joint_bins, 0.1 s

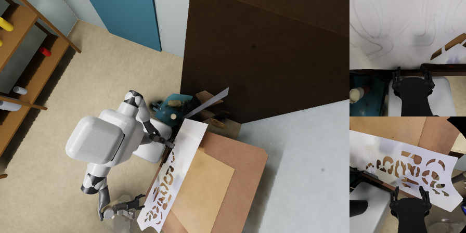R joints -30 8 51 -97 -6 7 71, 248 -434 351, 74 30 -60, 36 -93 -2, 72. L joints 15 8 44 -78 -27 10 40, 289 56 163, 64 -1 -77, -4 -100 -3, 71. Camera 295 114 1492, -7 16 -99, 92 38 0

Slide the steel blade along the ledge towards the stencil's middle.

128 128 128 128 128 128 128 255 129 129 128 127 128 129 128 255
